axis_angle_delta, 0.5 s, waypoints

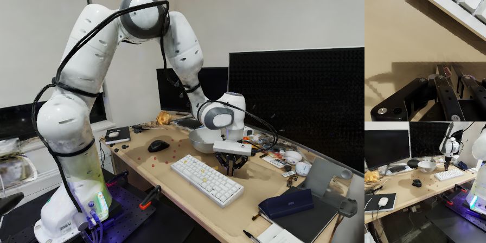R 454 -319 13, 0 0 -100, -26 97 0, 16. Camera -217 -560 503, 76 56 -34, 58 -81 -4

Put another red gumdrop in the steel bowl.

position: 0.4 0.8 3.2; rotation: -0.04 -0.05 1.00 0.2; gripper: 0.0
